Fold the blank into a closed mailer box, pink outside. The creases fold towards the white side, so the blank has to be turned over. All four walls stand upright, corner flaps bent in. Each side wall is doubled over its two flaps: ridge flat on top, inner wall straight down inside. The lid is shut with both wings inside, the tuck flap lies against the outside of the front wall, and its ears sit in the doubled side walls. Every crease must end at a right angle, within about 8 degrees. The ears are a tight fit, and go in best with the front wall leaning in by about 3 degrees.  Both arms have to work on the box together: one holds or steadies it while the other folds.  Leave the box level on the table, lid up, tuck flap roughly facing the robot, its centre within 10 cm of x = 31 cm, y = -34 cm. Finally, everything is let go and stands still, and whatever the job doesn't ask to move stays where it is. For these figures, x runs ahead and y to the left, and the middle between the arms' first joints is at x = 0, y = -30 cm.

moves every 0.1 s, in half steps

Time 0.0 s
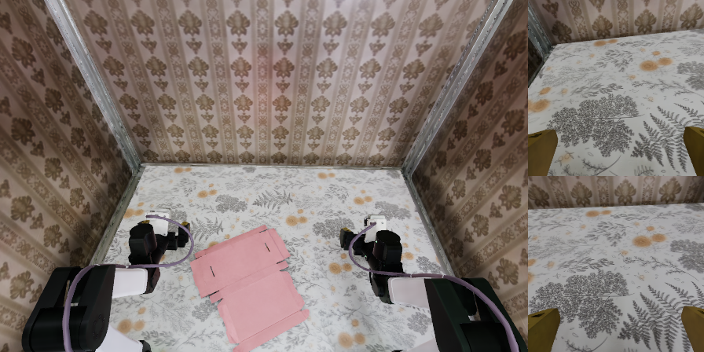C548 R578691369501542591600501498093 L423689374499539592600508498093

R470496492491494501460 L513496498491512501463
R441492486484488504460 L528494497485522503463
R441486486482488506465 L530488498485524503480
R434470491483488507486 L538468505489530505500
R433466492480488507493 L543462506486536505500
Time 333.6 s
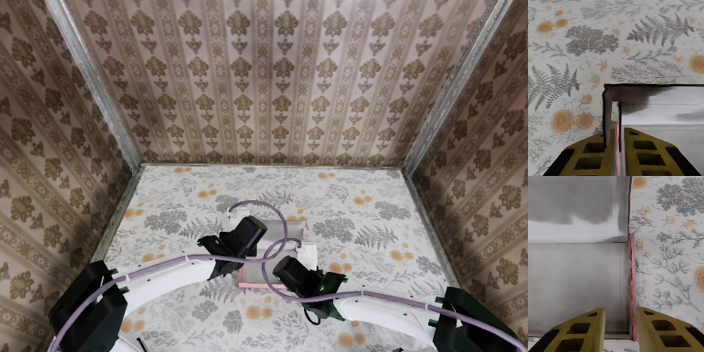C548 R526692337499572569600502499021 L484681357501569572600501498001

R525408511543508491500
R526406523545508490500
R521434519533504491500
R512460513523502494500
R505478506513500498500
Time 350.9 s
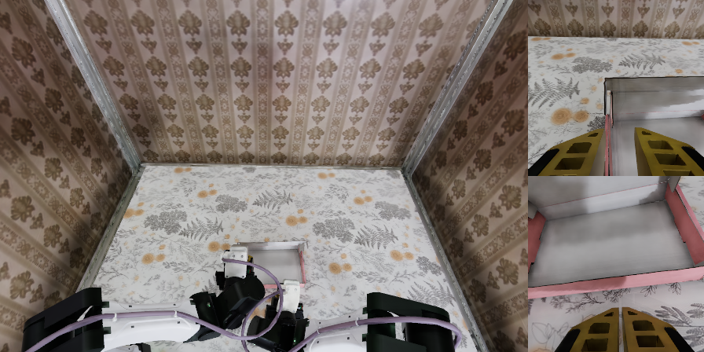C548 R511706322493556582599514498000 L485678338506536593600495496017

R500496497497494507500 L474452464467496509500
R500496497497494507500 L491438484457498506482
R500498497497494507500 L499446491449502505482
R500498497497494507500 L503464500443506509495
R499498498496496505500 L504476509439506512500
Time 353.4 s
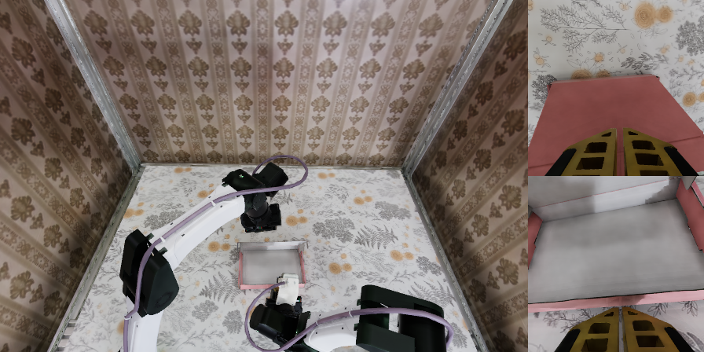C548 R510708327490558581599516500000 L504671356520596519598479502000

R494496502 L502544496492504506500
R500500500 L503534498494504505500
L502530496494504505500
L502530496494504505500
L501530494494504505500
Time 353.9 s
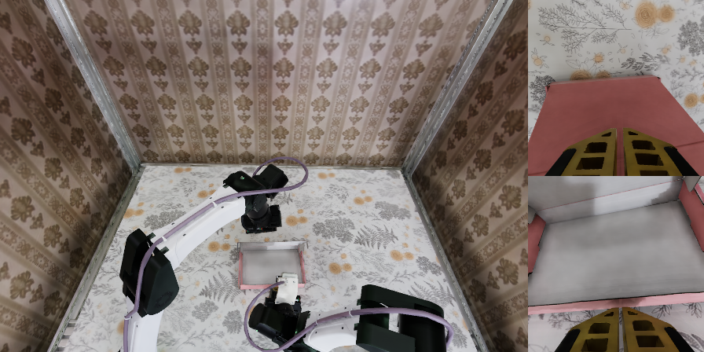C548 R510708327490557581599517500000 L505673356521596519598479501000

L501532494492504506500
L500530493492504506500
L498524494494504505500
L498512494
L499502496
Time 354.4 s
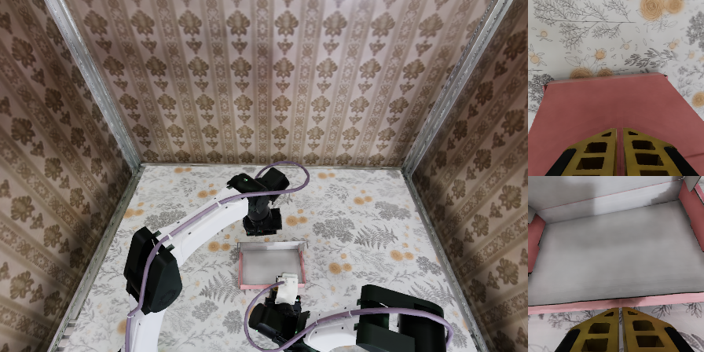C548 R510708327490557581599517500000 L505676355519597516598481501000

hold
hold
L502506482497500500500
L504512465496500501500
L504520455495500496500
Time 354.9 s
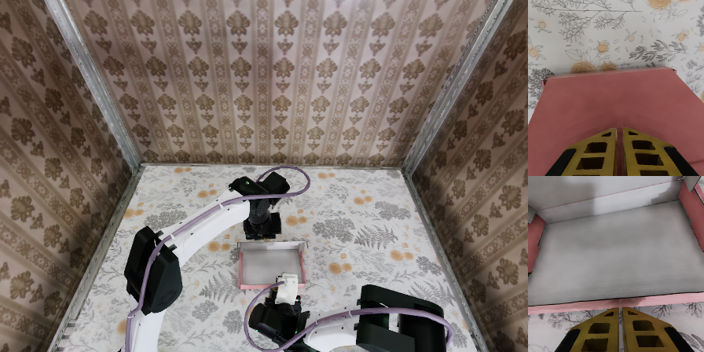C548 R510708327490557581599517500000 L504681352516598512599484500000

L508510457496500488500
L509496469500498480500
L512480482505496476500
L515472489510496476500
L515468497509496479500
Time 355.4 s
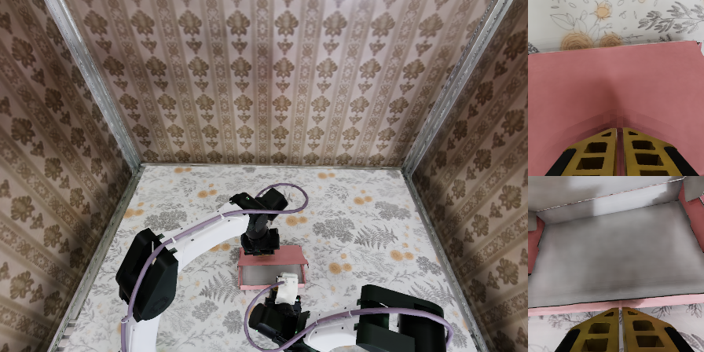C548 R510708327490557581599517500000 L503689345519598506598481499000

L515470497509496481500
L514470499507496483500
L512472496507496483500
L511472495507496483500
L511474495506496484500
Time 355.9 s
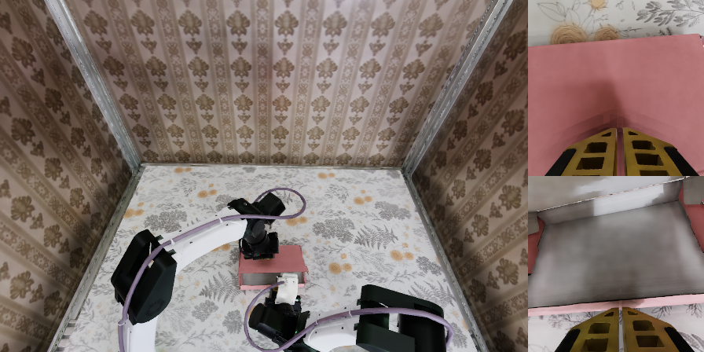C548 R510708327490557581599517500000 L504691343523597506597477499000

L510470497507496485500
L510466500507496485500
L508464501508494487500
L508460501506494488500
L508458504506494488500
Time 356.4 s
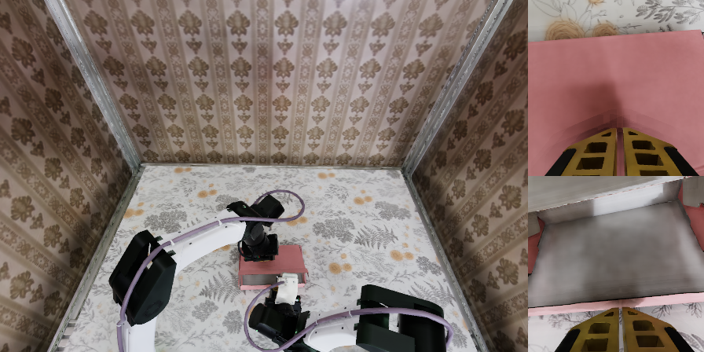C548 R510708327490557581599517500000 L504692343525597505597475499000

L508458504507496490500
L507464503507496490500
L505476504505498494500
L504492502
L500506500
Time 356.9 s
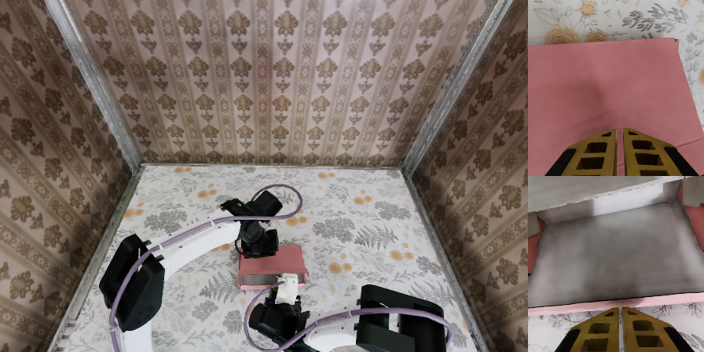C548 R510708327490557581599517500000 L505687343529595509596470500000

L500508500
L500508500
L500506500
L500506500
L500506500
L500506500
L500506500
L500506500
L500506500
L500506500
L500506500
L500506500
L500506500
L500506500
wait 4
R504496492500496500500 L498498497496490501500
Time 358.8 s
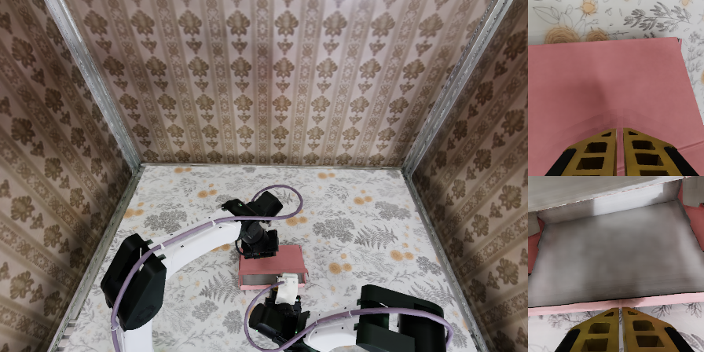C548 R510708327490557581599517500000 L505687343529595509596471501000

R507492485500492500500 L496496495491482501500
R507486475501492502500 L491500494488470504500
R499472471502494506500 L487502492486464505500
R496458464501494509500 L483506490486458505500
R506458461499496506500 L479510488485454506500
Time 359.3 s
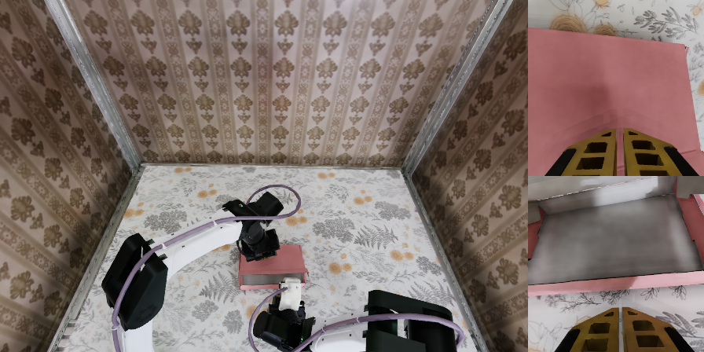C548 R511707323487558580599516504000 L505688343528596508594471518000

R525460460494500502500 L472520485483450507500
R538464460490502500500 L466528483480446510500
R548466463486500498500 L463532482480444510500
R554472466482500496500 L465528489484444509500
R543484474484498494500 L468522493490456507500
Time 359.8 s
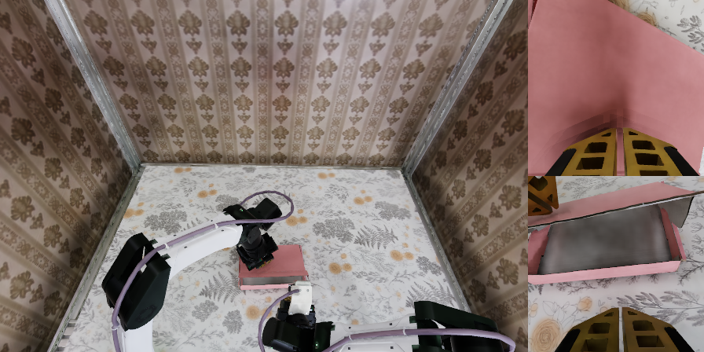C548 R516700318485561578598519504000 L502693340524597504586476545000

R541492478484498494500 L472518498491458509500
R540496481481496494500 L472514503493458507500
R540494484482496496500 L474512504493460507500
R535490490483498497500 L472516503495464506500
R530494491485496496500 L474516501495468506500
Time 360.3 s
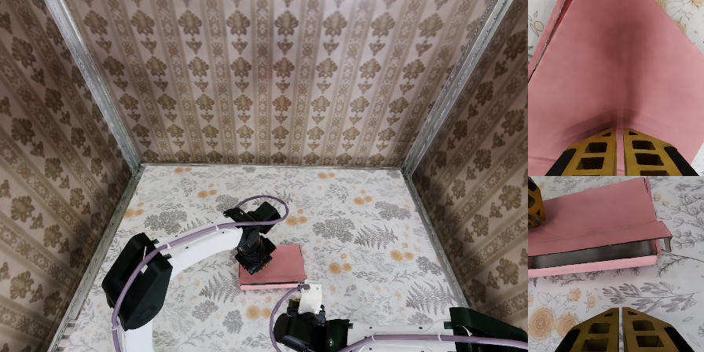C548 R522698316484567573598520503000 L500696339522598502574482565000

R530498491484494494500 L474516501496470505500
R527498490485494493500 L475512503498474504500
R523496491488494494500 L476514505498474504500
R521498492488494494500 L475512506498474504500
R517498493491494494500 L476508508501480504500
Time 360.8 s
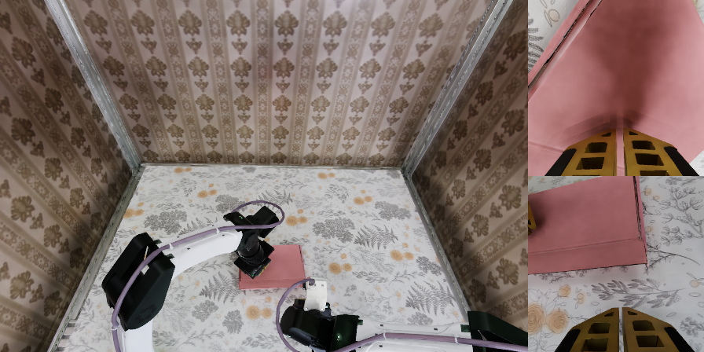C548 R525698316485572568598519502000 L499699338521598502566484574000

R513496493492494496500 L477504509501484504500
R509496491495494496500 L479500508501488504500
R507496493496496498500 L479498508502492506500
R508496494 L479498508502492506500
R508494494 L480498507502494506500
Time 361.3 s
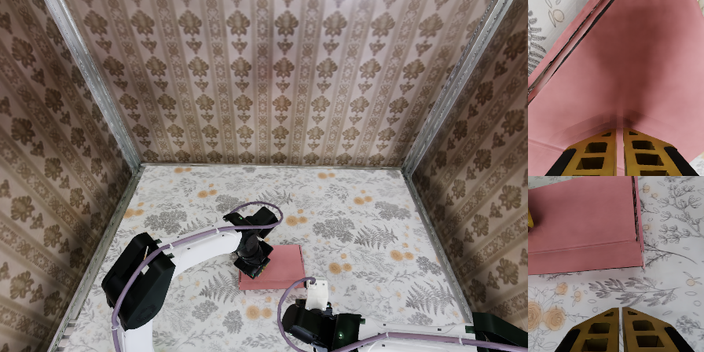C548 R526698315485573567598518503000 L499700338521598502563485576000

R506496495 L482498506502494506500
R505498496 L485498503
L490496500
L493496497
L495496496
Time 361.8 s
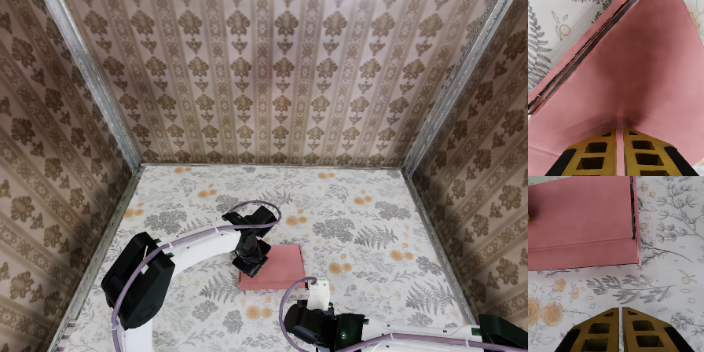C548 R527698314485574566598517504000 L497700339519598504561485578000

L498494497
L498494497
L498494497
L498494497
L498494497
L499494498
L500496500
hold
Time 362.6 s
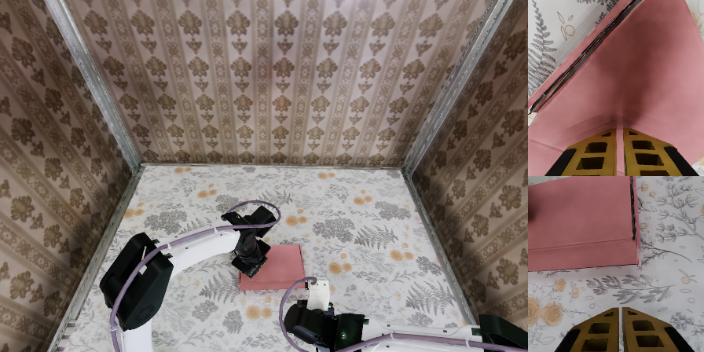C548 R527698314485574566598517504000 L496700339519598504561485578000

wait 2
L502504499
L502508499
L502514499
L504516499
L507518503
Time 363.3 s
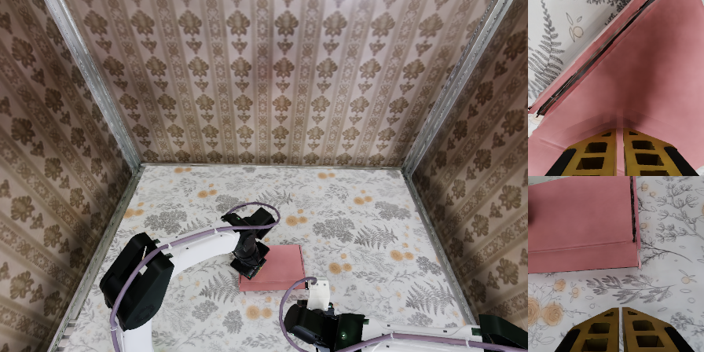C548 R527698314485574566598517504000 L495701338517598502561487578000

L509520506
L509522506
L513522508504500495500
L513518508504500495500
L514514509504500495500
